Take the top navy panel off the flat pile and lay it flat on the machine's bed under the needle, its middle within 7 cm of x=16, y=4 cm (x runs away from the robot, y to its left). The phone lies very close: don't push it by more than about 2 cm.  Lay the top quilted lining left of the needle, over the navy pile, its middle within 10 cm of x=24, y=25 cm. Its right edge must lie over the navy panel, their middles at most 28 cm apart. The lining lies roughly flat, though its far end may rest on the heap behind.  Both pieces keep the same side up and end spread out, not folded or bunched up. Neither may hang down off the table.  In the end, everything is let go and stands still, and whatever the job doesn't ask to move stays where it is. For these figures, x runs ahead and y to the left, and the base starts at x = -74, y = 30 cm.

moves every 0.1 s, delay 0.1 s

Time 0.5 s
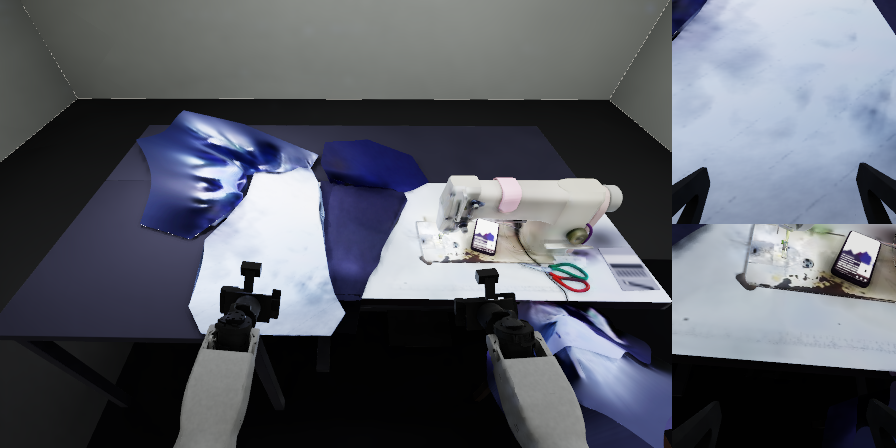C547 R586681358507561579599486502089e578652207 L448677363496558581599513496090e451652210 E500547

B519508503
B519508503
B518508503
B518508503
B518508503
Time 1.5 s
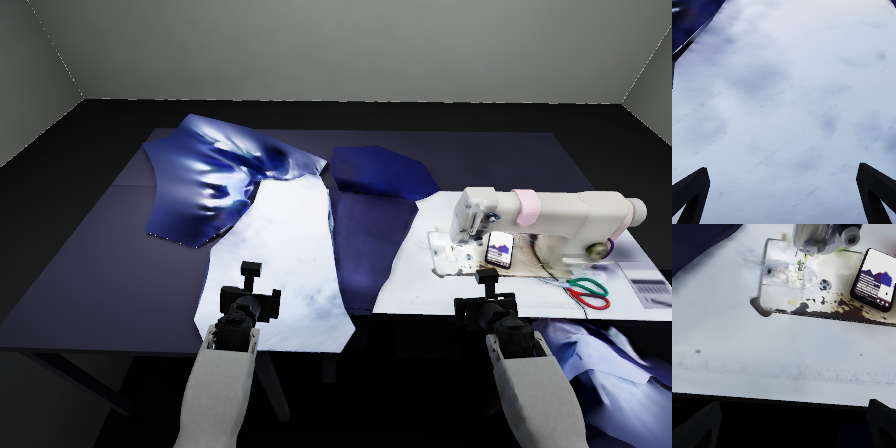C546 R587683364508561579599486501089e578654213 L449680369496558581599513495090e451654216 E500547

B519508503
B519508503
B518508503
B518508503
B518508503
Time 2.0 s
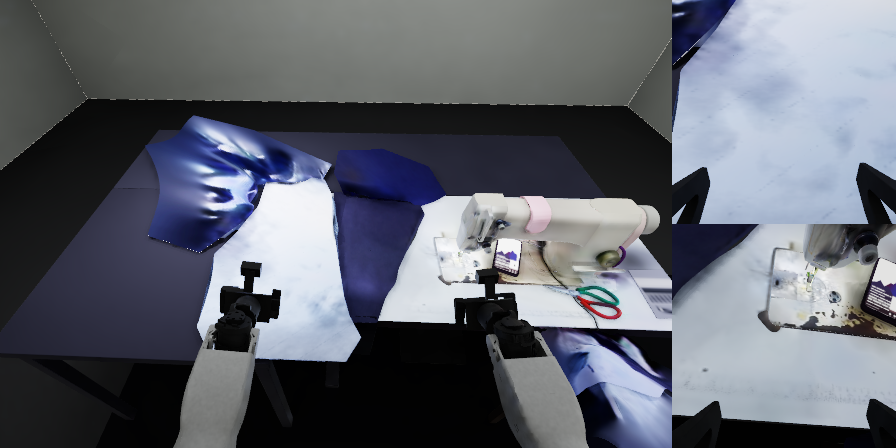C546 R585684361508561579599486501089e577655210 L447681366496558581599513496090e450655213 E500547

B518508503
B518508504
B518508503
B519508503
B519508503
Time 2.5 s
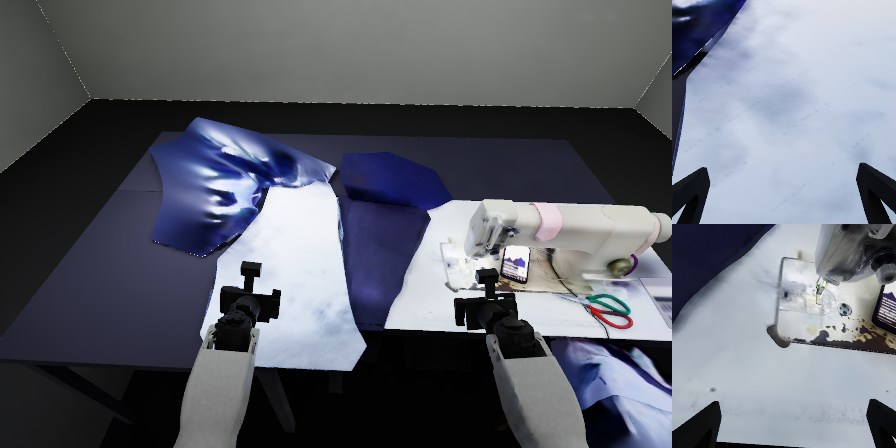C546 R588681358507561579599486502089e581652207 L450678362495558581599513496090e453652209 E500547

B519508503
B519508504
B518508503
B518508503
B518508503
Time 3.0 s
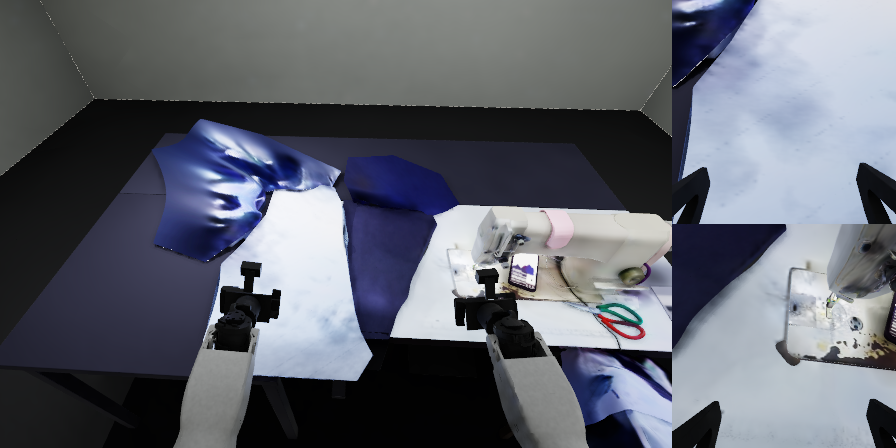C546 R589681362508561579599486501089e580651211 L452677368496558581599513495090e453651215 E500547

B518507503
B519507503
B519507503
B519508504
B518508504
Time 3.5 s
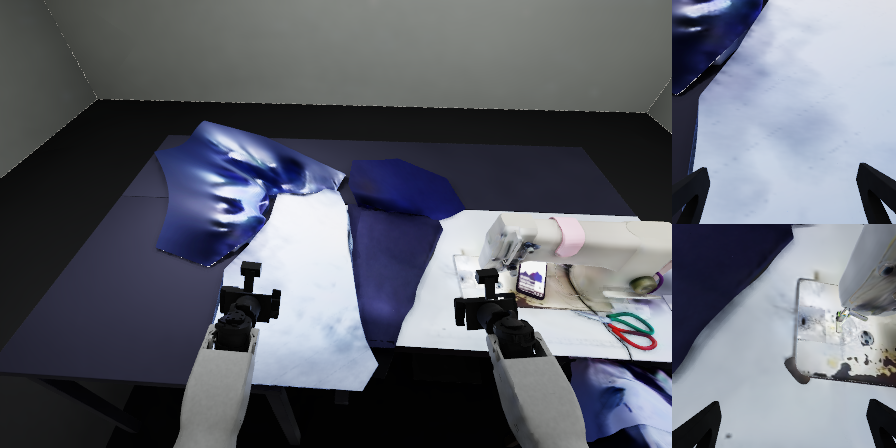C546 R589680360507561579599486502089e582651208 L451677363495558581599513497090e455651210 E500547

B518508503
B518508503
B518508503
B518508503
B518508503
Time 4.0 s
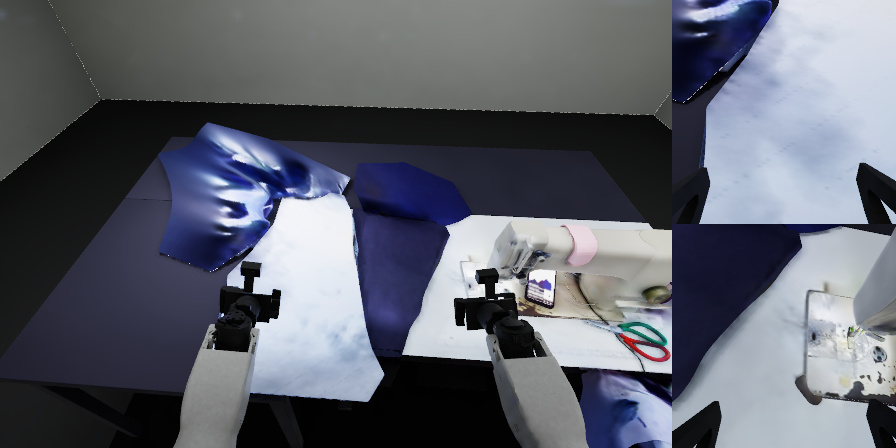C546 R589684365506561579599486503089e583655214 L451681368495558581599513497090e456655215 E500547

B519508503
B519508503
B519508503
B519508503
B518508503
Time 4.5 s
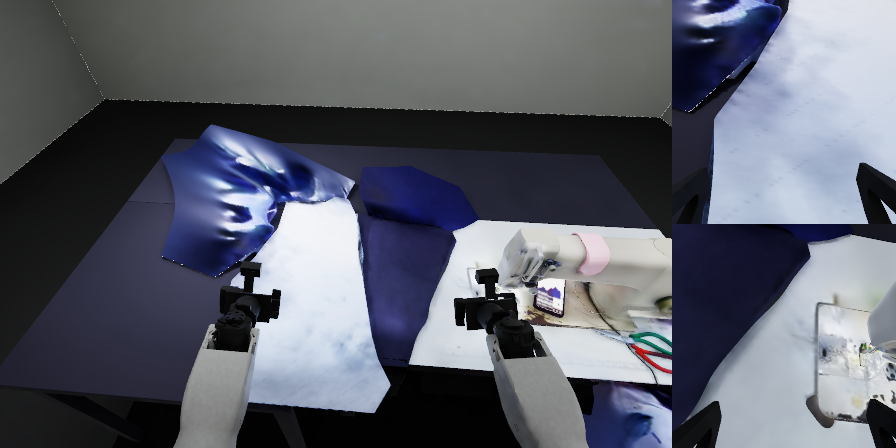C546 R582683362508561579599486501089e573654211 L444680367496558581599513495090e446654214 E500547

B518508503
B518508503
B518508503
B518508503
B519507503
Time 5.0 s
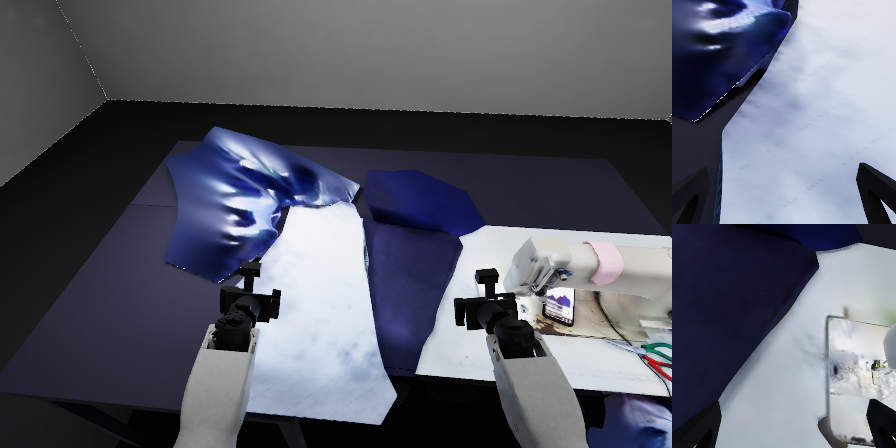C546 R584680358508561579599486500089e575651207 L447677364497558581599513495090e447651211 E500547

B519507503
B514506502
B509504502
B505502501
hold
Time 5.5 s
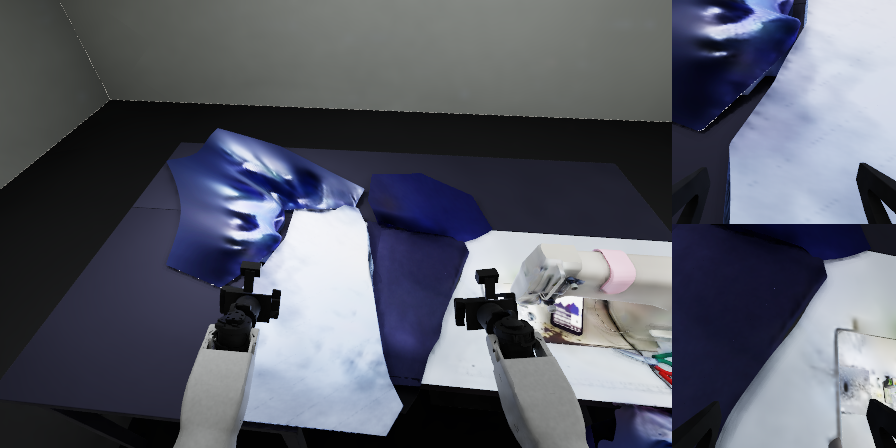C546 R584686359508561579599486501089e575656207 L446682364496558581599513495090e448656211 E500547

hold
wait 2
R498504497500503501500
R495508494499506502500
R488518487498514505481
R479526481497519507481
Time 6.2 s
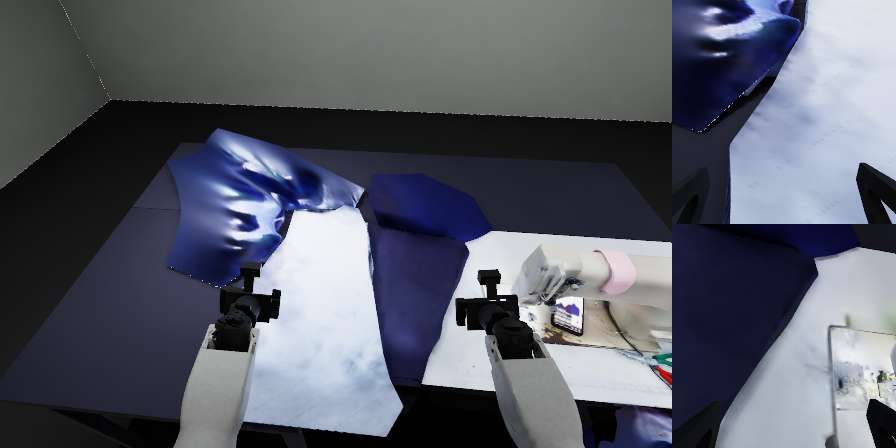C546 R585686358513561578599486494084e570656207 L446682364496558581599513495090e448656211 E500547

R473534476496523509475e430496491
R470538473495526511486e430493493
R477527481497518508481e459495495 Le500500500
R486515490498508505489e488498496 Le500500500
R492514491499508503494
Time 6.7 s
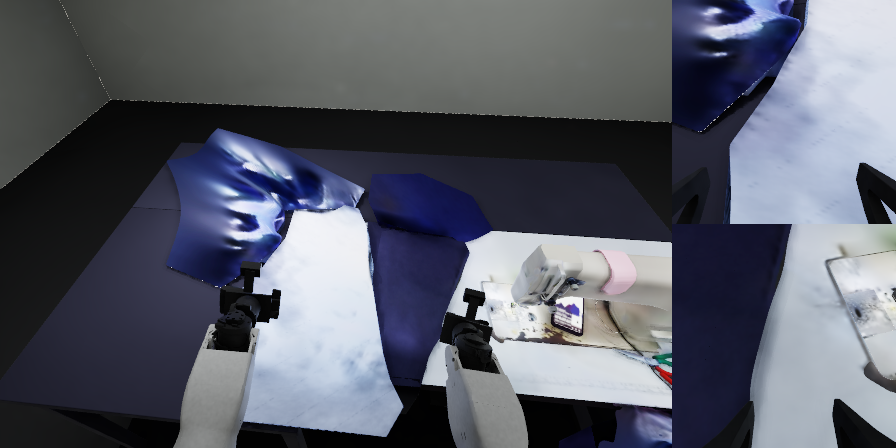C546 R575698349528567568594497465045e548655205 L446682364496558581599513495090e448656211 E500547

R503508493499508501500e499500498 Le500500500
R498506496499504501500e509501498 Le500500500
R485511494499505504500
R497513490498509502500
R495513491498509503500e497499499
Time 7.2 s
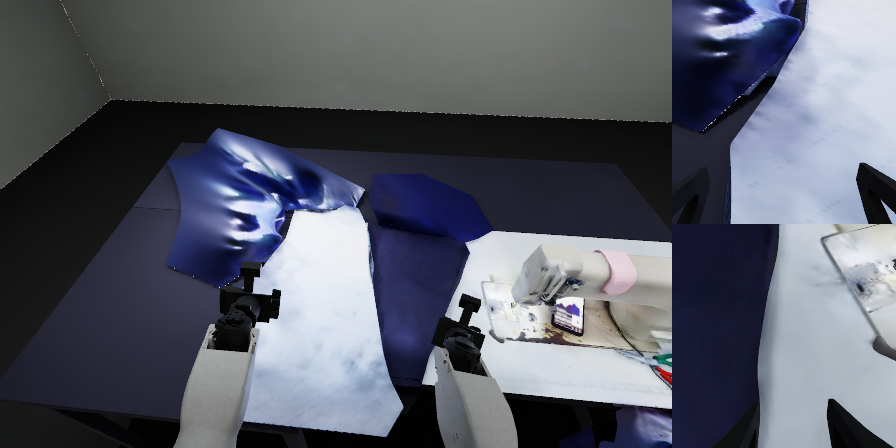C546 R575702346534569564589498454041e547655204 L446682364496558581599513495090e448656211 E500547

R487506497500503503500e506501498
R497501500
R511500499
R506500499
hold
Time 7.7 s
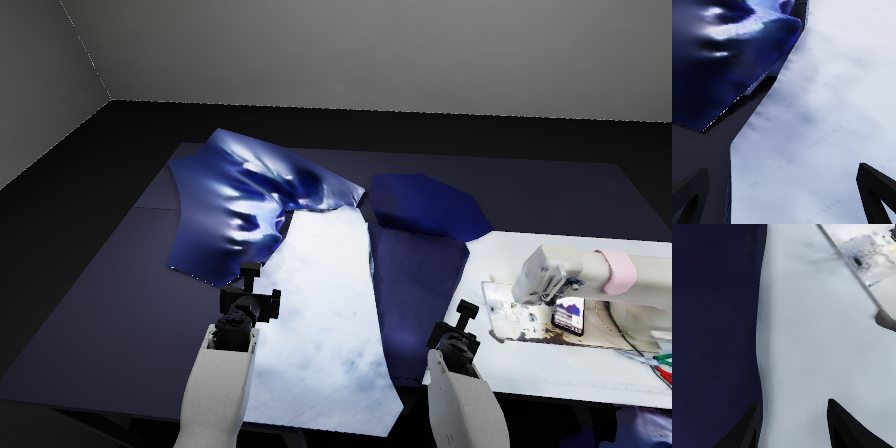C546 R572705345535571561586501449041e546655204 L446682364496558581599513495090e448656211 E500547

hold
hold
R497504501
R494506503
R489511505500500500496e514503506
R487514507e517503509
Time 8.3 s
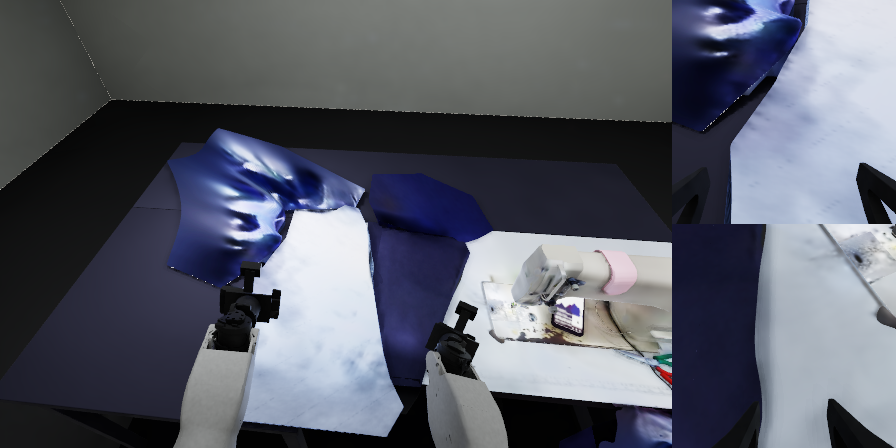C546 R571707344536571561586500448041e547655204 L446682364496558581599513495090e448656211 E500547

R490516509
R501514508
R498511506
R498510504e512502507
R498510502e515502505
